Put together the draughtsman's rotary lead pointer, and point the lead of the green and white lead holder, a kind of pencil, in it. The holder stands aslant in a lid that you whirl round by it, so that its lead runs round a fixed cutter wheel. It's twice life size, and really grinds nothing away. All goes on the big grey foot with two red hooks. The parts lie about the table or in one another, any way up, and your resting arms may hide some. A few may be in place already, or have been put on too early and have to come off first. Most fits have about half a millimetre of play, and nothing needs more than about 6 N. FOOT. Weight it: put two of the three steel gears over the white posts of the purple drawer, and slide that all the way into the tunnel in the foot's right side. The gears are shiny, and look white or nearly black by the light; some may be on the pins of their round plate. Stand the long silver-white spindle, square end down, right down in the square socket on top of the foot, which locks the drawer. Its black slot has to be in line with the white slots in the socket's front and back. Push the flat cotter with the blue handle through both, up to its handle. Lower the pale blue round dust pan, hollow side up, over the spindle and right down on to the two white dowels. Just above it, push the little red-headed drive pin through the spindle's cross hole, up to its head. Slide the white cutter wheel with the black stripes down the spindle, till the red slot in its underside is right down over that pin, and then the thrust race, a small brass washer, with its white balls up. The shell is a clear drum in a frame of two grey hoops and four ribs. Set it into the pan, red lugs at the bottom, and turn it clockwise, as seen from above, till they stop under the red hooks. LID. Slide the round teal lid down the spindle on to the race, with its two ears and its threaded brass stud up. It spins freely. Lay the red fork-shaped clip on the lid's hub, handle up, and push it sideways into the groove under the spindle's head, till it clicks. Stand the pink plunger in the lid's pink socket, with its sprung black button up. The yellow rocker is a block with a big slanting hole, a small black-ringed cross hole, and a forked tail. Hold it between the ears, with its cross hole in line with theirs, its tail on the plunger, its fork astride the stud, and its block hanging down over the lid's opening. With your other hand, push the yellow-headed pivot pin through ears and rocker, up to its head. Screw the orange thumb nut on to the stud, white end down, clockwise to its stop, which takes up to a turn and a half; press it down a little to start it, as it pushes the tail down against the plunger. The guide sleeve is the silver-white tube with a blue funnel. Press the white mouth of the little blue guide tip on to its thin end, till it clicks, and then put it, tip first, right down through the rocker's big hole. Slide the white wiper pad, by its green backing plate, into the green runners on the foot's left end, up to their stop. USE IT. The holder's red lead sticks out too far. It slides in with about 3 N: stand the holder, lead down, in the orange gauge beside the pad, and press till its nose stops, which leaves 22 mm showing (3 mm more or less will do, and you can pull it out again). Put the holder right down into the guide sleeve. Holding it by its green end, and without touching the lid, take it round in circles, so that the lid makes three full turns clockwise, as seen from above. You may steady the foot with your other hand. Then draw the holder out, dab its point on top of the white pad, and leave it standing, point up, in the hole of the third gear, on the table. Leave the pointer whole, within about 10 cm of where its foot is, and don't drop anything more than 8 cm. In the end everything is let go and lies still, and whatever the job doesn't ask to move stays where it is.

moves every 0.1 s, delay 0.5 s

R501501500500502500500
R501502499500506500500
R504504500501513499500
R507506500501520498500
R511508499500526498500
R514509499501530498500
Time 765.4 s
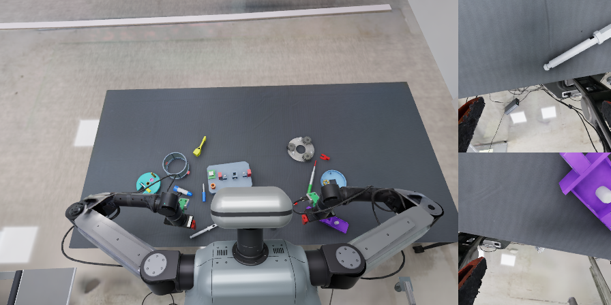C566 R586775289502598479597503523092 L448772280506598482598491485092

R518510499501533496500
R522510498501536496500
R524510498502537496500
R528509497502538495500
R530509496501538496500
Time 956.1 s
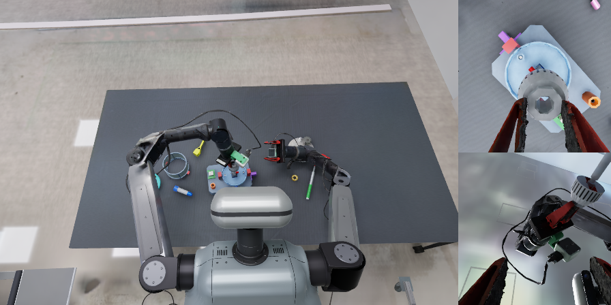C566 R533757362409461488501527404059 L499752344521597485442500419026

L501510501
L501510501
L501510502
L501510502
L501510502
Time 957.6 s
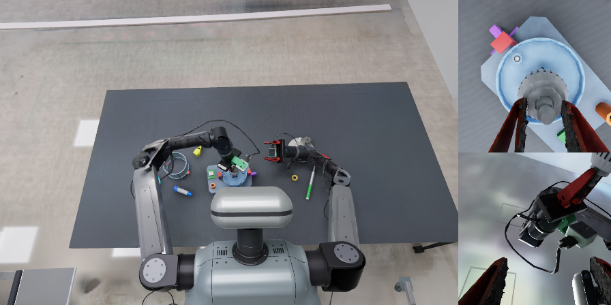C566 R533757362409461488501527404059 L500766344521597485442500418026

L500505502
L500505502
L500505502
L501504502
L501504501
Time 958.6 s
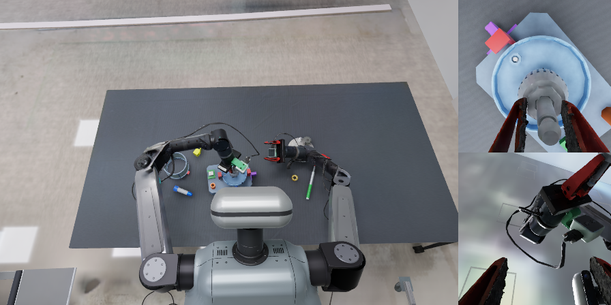C566 R533757362409461488501527404059 L500770344521597485442500418026

L501504502
L500503501
L500503501
L501503501
L500503502
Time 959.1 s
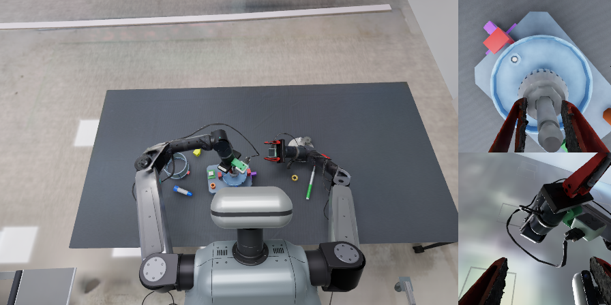C566 R533757362409461488501527404059 L500772344521597485442500418026

L500503502
L500502501
hold
hold
hold
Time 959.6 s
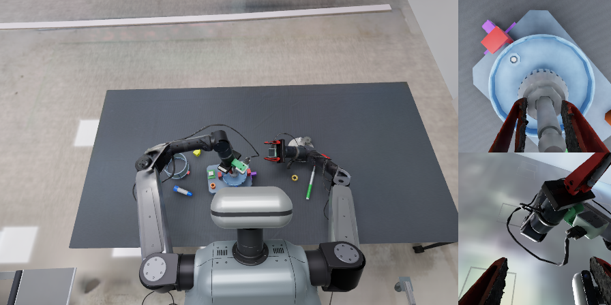C566 R533757362409461488501527404059 L500773344521597485442500418026

hold
hold
L500500500
L500499500
L500499500501499500514
L500499500501499500510
L499500500500500500507
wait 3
L499486500
L497473501
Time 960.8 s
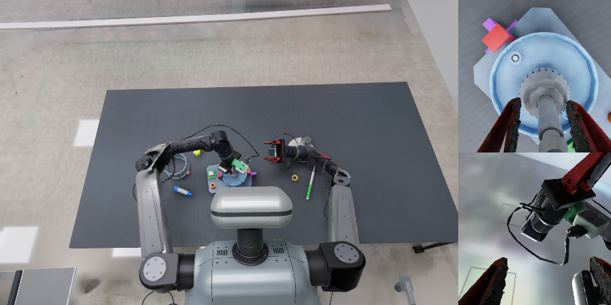C566 R533757362409461488501527404059 L500773345521597487443501418035

L497459503
L496455502
L497473501
L498492501
L498502498
L498502498
L498501499
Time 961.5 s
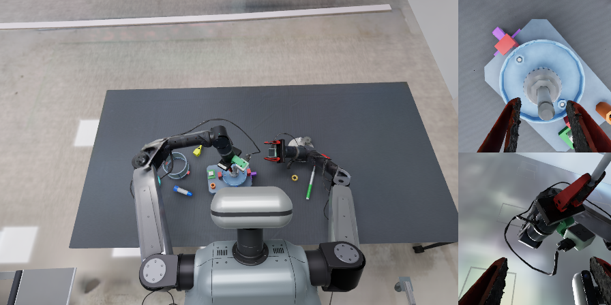C566 R533757362409461488501527404059 L500762344522597486442501419035

hold
hold
L484505514501495501500
L442518546504482505500
L382533576506466511500
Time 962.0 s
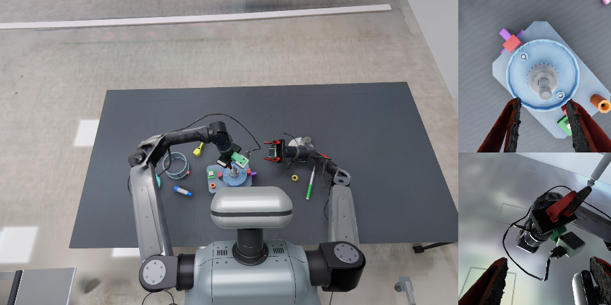C566 R533757362409461488501527404059 L500757345522597487442502419035

L405524553503474508500
L383525541502472510500
L368528532503471513500
L399520520502478510500
L431512504500485507500
L477503504501495502500
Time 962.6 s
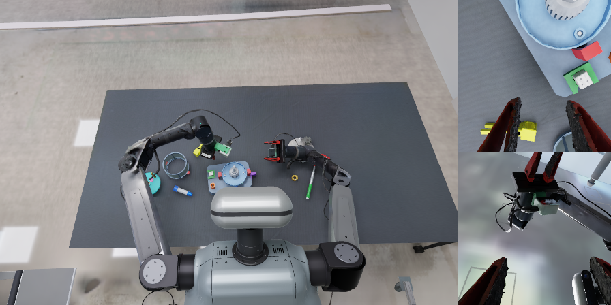C566 R533757362409461488501527404059 L473765361515599495466501406035

L491500504
L497499503
L498499503
L499499503
L499499503
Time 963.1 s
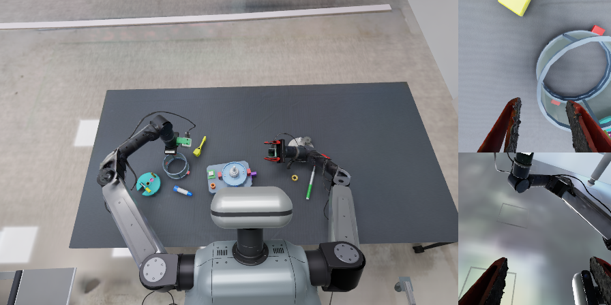C566 R533757362409461488501527404059 L429774369501600500499500400035

L499499502
hold
hold
R501500499502500498500
R504501496509500494500
R510501492518500489500
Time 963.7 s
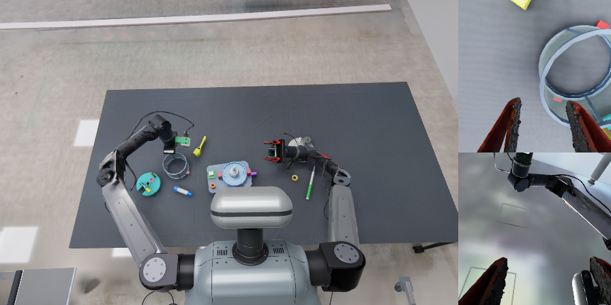C566 R533757362409461488501527404059 L428774370501600500500500400035

R518500491526501485500
R527499491533501483500
R534499490539500482500
R539498491542499482500
R541496493543499483500
R540494496541499485500
R536493498536498487500
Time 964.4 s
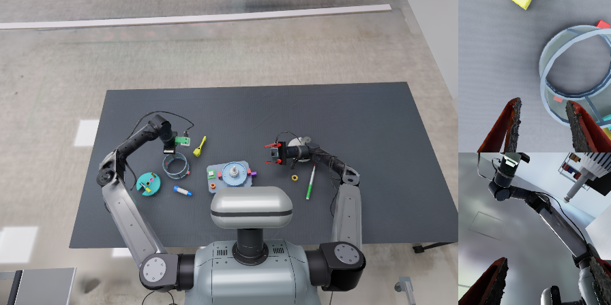C566 R535760357404481478508553415059 L428774370501600500500500400035

R530493500529499490500
R520493501518499494500
R511495500507500498500
R504497501
hold
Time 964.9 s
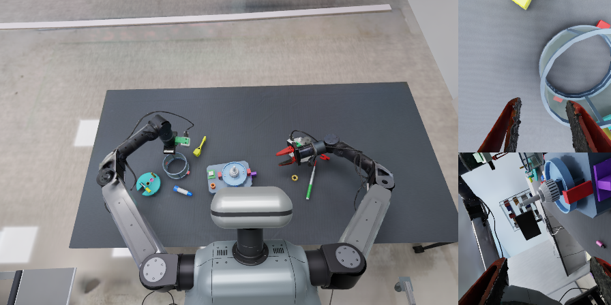C566 R550761352406524476531591472059 L428774370501600500500500400035

hold
hold
R501501500502500499500
R503507499506499498500
R507516497512498497500
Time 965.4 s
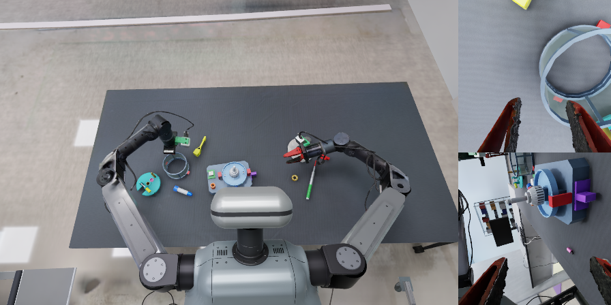C566 R556759352408535481537593492059 L428774370501600500500500400035

R511524495516498495500
R515531492519497493500
R518534491523495492500
R521536490526493491500
R522537489527491490500
R523536488528490490500
R523533488529488490500
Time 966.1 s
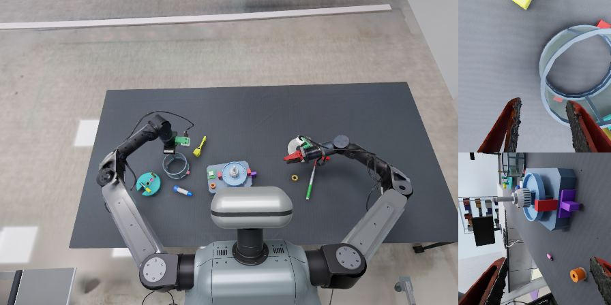C566 R557764352410541485540591509059 L428774370501600500500500400035

R524530487528488489500
R523526488527487490500
R521522488526487491500
R519518489523488491500
R516514489520489492500
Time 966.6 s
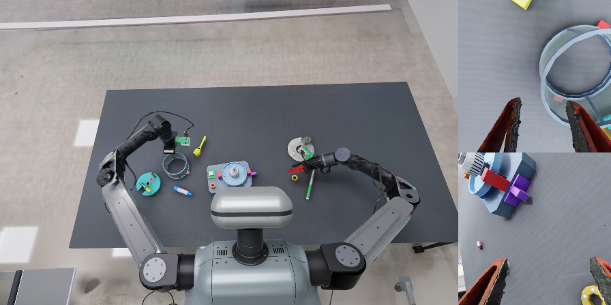C566 R567783349420560498545563563059 L428774370501600500500500400035

R513511491517490493500
R510508493512493495500
R507505495506496497500
R504502497
R502501498
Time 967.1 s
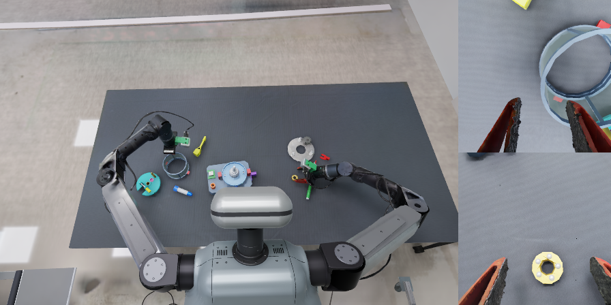C566 R575793346428569511533520592059 L428774370501600500500500400035

hold
hold
hold
hold
hold
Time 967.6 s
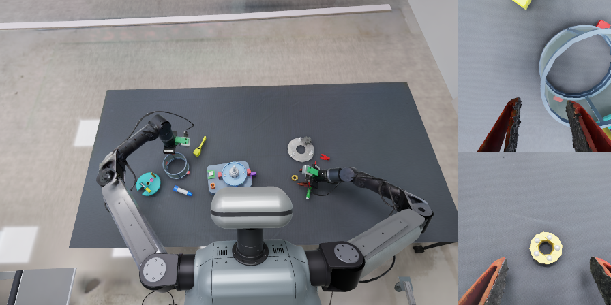C566 R579796344431571516523500597059 L428774370501600500500500400035

hold
R496504502500500500484
R492508504500501500484
R488510505500500500491
R489508503
R490507502
R491508503
R491507502
R493504501
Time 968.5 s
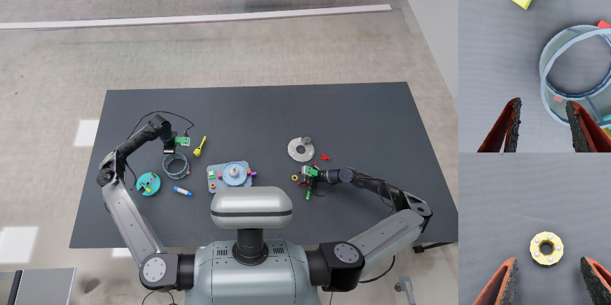C566 R578797344432571517524500597044 L428774370501600500500500400035

R496502501
R499501501500500500460
R499501501500500500460
R499501501500500500470
R499501501500500500471
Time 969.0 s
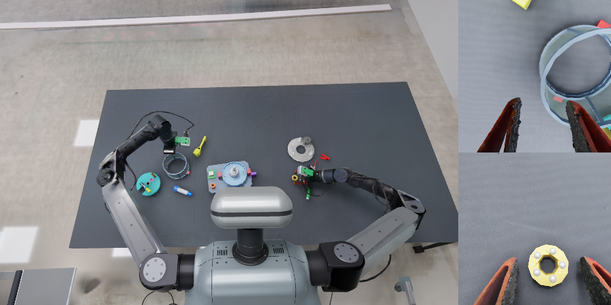C566 R575800345432571516523500597044 L428774370501600500500500400035

R499501501500500500471
R499493501
R499485500
R501475500
R503468502
R505477503
R504489503
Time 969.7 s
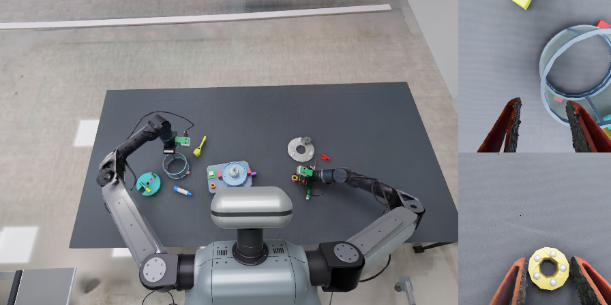C566 R574801345432571516523500597030 L428774370501600500500500400035

R503496501
R501498499
R501498499
R501498499
R501498500
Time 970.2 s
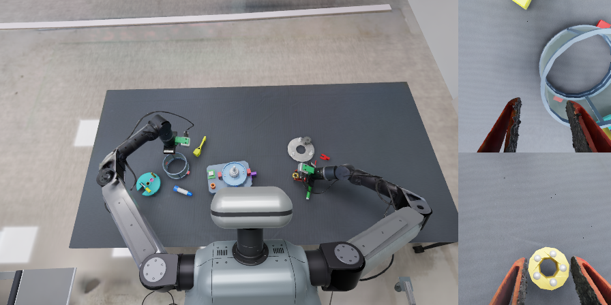C566 R574792345432571516523500597030 L428774370501600500500500400035

hold
hold
hold
hold
R489494504500499502490
R459476514499495505490
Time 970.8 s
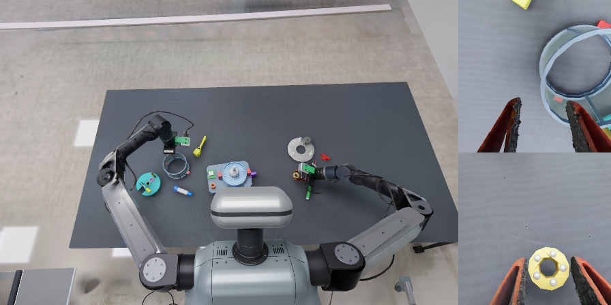C566 R574791345432571516523500597030 L428774370501600500500500400035

R421450523499489507490
R386423526501482508490
R417443517504486505490
R415435508505484503490
R410427496502483499490
R400415490506480497490
R415427481508481495490
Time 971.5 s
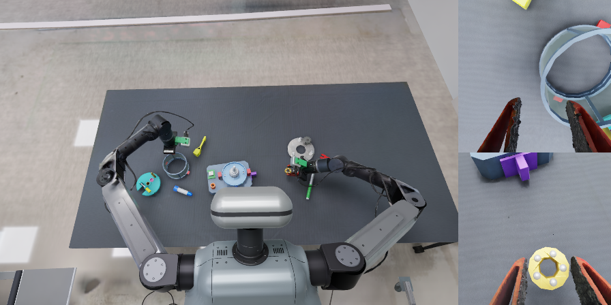C566 R558780349428568509517506598030 L428774370501600500500500400035

R446453483507487496490
R475478491504493498490
R492494497501497499490
R498500500
hold
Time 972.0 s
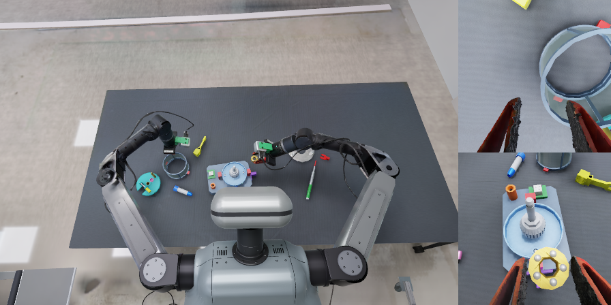C566 R517748348428569492493504600030 L428774370501600500500500400035

R498501499
R498500499
hold
hold
hold
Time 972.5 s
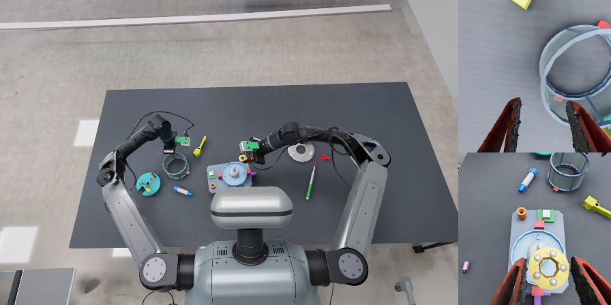C566 R508740345431571490484499599030 L428774370501600500500500400035

R491518500
R474550498
R468561492
R477540486497499501490
R490515490
R498501499
hold
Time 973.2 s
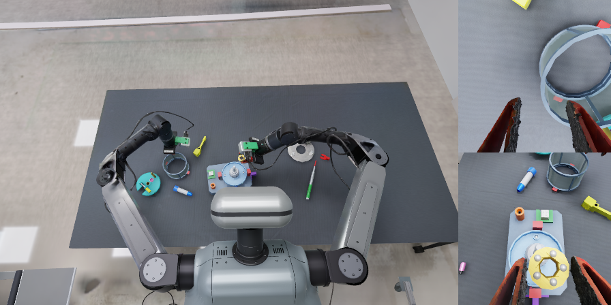C566 R507741346431571490484498599030 L428774370501600500500500400035

hold
R502502501
R504505503
R503508502
R502510501
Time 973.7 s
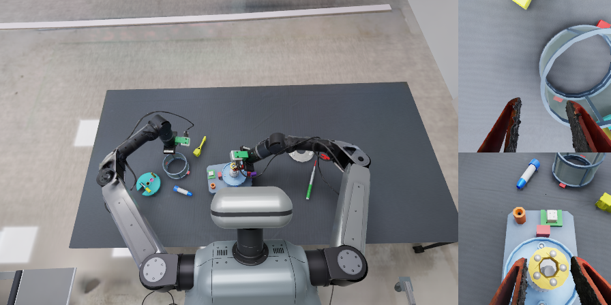C566 R498757343431571489484500599030 L428774370501600500500500400035

R501511500
R500511500
R500510500
R500510500
R500510501
R500511500
R500507500
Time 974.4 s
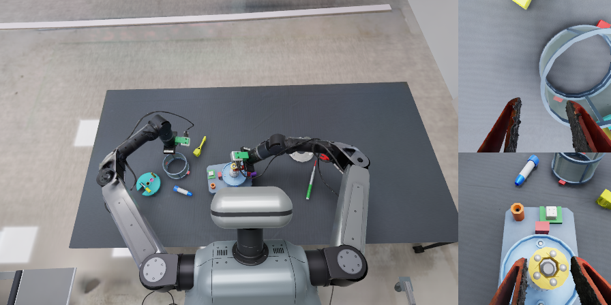C566 R499760344430571489484500599030 L428774370501600500500500400035

R500507500
R500507501
R500507500
R499506500
R500506500
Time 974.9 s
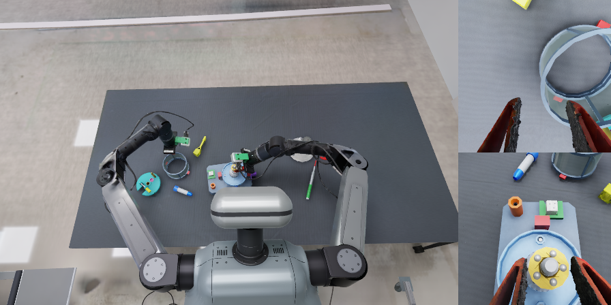C566 R499764344430571490485500599030 L428774370501600500500500400035

R500506500
R500506500
R500505500
R499505500
R500505501
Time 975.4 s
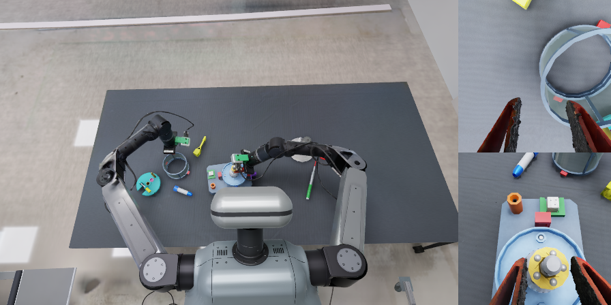C566 R499767344430571489485500599030 L428774370501600500500500400035

R500504500
R500504500
R500504501
R500503500
R500503500
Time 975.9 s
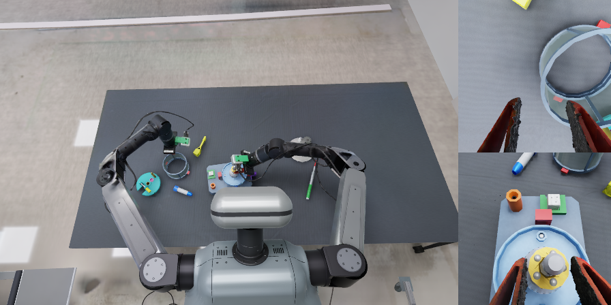C566 R499769344430571489485500599030 L428774370501600500500500400035

R499503500
R499503500
R500504500
R500504501
R500504501
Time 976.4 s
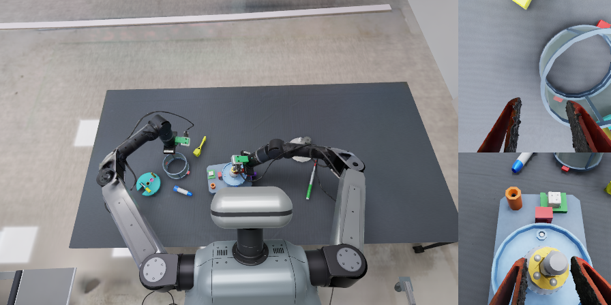C566 R499770344430571489485500599030 L428774370501600500500500400035

R500503500
R500502500
hold
hold
hold
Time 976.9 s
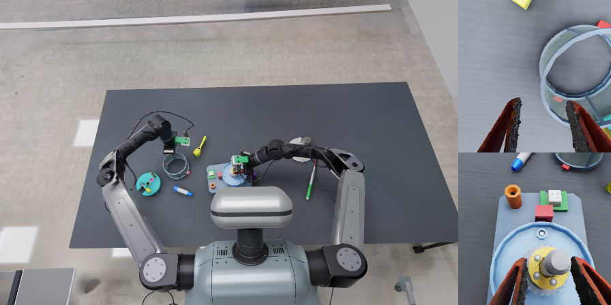C566 R499771344430571489485500599030 L428774370501600500500500400035

hold
R501500500
R501500500500500500514
R500500500500500500510
R500500499500500500507
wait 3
R501489500
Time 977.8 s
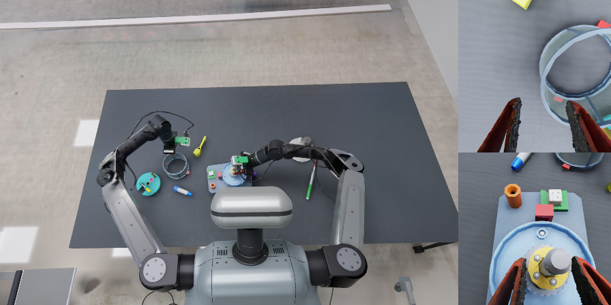C566 R499772344430571489485500599035 L428774370501600500500500400035

R503479500
R507466502
R512459505
R511456506502500500489
R508456506502500499489
R505472505501500499493
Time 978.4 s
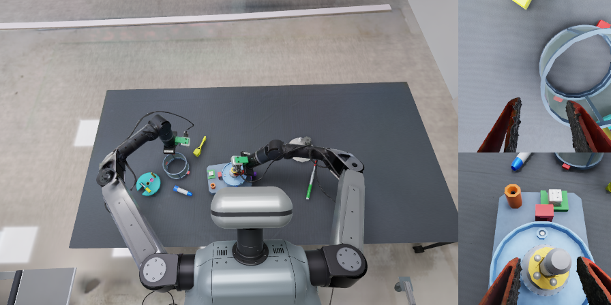C566 R499770343430571489485500599039 L428774370501600500500500400035

R502487503
R502497501
hold
R510505509500503499500
R537520532501509495500
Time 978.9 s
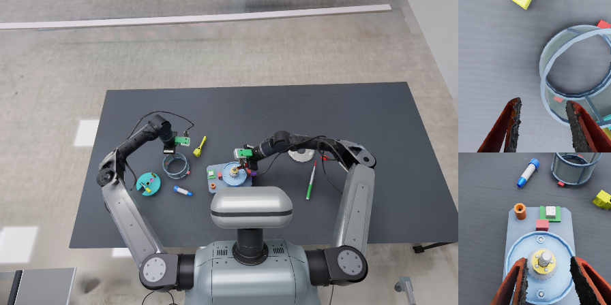C566 R502753344430571489484500599029 L428774370501600500500500400035

R577541558501516490500
R622560572500523485500
R591543545498517490500
R613548534497519487500
R650558527496521482500
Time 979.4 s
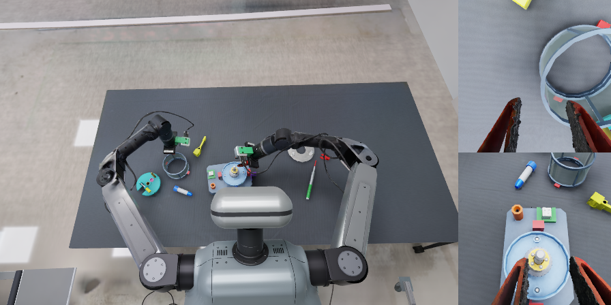C566 R504752347431572491486499599028 L428774370501600500500500400035

R620544517496518486500
R631541498494519486500
R639539483492516485500
R604527485494514489500
R588519477495513491500
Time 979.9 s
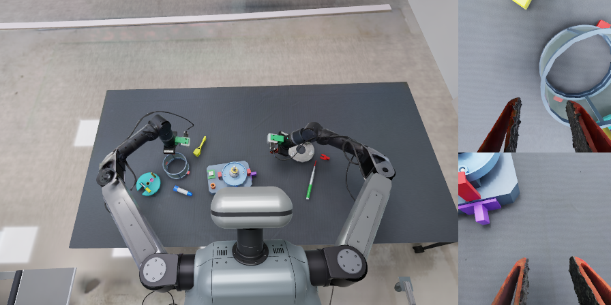C566 R550774373447585508512498599028 L428774370501600500500500400035

R559513481496507493500
R537507489497505496500
R515503494
hold
hold
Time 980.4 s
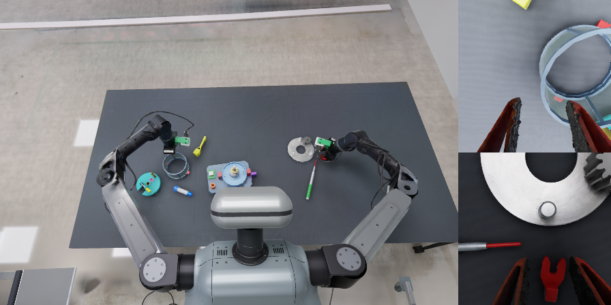C566 R610792373472595512538500592028 L428774370501600500500500400035

hold
L502505501500502500487
L505511501500505500487
L506515501500505500493
L507513499500504500500
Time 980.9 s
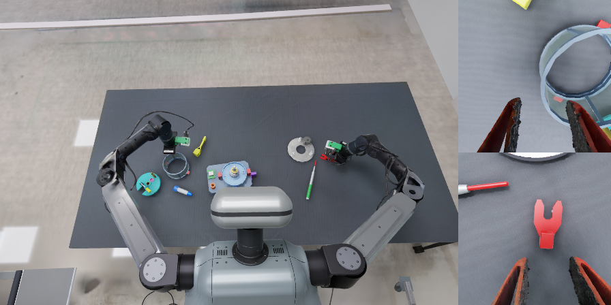C566 R623794370477597511543500590028 L428774370501600500500500400035

L506512500500504500500
L504514501500503500500
L504517500499502500500
L504512500
L503510501
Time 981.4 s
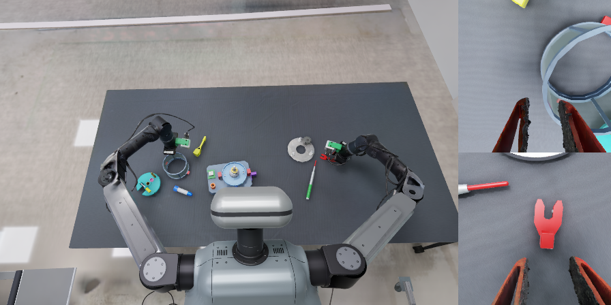C566 R623794369477597510543500590028 L428778370501600501495501400023

L502511501
L502510499
L502506499
L502501501
L502501501501501500477
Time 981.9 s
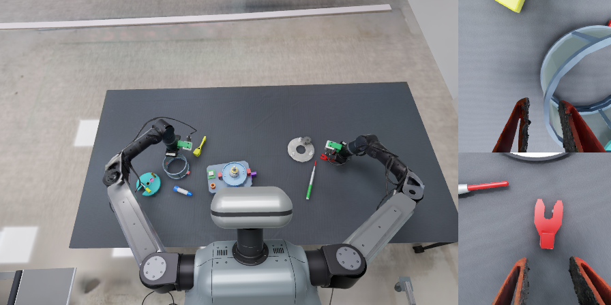C566 R623794369477597510543500590028 L429784371501600500492500400023

L502501500501501500477
L502501500500501500491
L502500499
hold
hold
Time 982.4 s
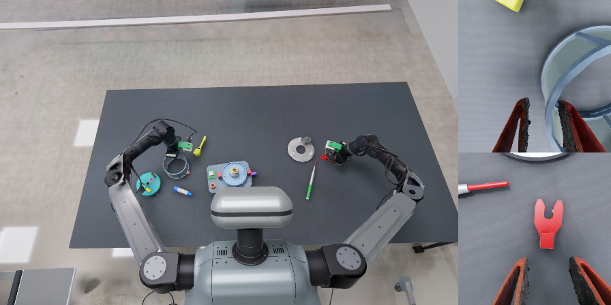C566 R623794369477597510543500590028 L429786371500600500492500400016

L501493499
L501485499
L500476500
L499465503
L497475503
L496489501
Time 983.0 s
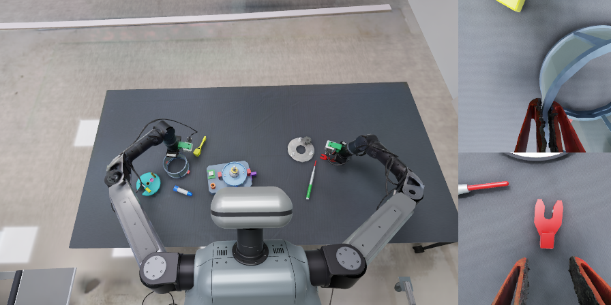C566 R623794369477597510543500590028 L429786371500600501491501400005

L497497499
L498498499
L497497500
L498497500
L498497500
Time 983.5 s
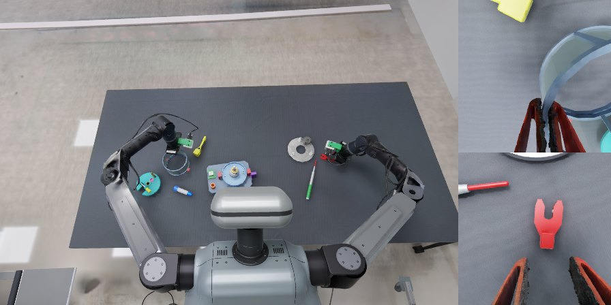C566 R623794369477597510543500590028 L431778371501600501489501401005

L499497501
L499498501
hold
hold
hold
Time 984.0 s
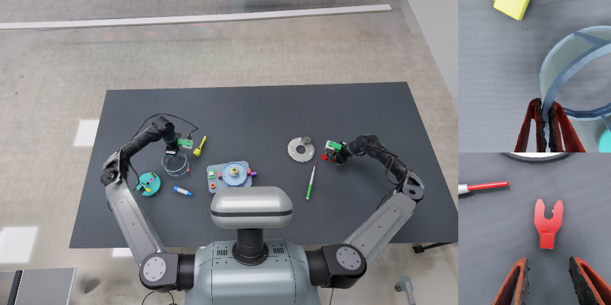C566 R623794369477597510543500590028 L431778370501600500489500401005

L504498501500502500496
L517491502501508499496
L534482503501517497496
L552472503502525496496
L568465501503532496496
L577460495503539496496
L582456488503543496496
L583454480504546497496
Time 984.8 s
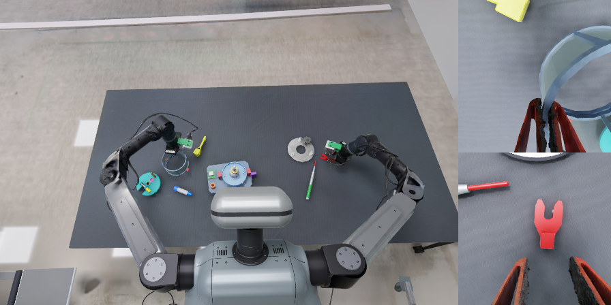C566 R622794369477597510543500590028 L431776371501600500487501401005

L581454472505548499496
L575456465504549501496
L569460459504548502496
L560464456504546503496
L551470454504544505496
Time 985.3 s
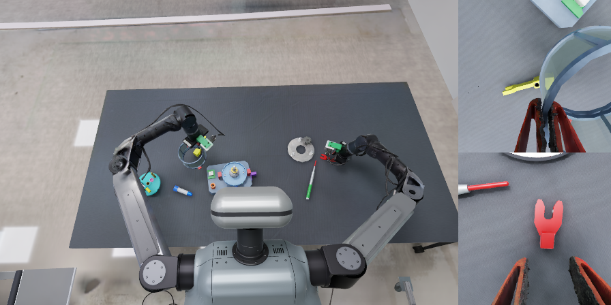C566 R622794369477597510543500590028 L465756369510599502428508431005

L541476456503540505496
L533482460502535505496
L524487466502529505496
L516492475502521504496
L510496484501512503496
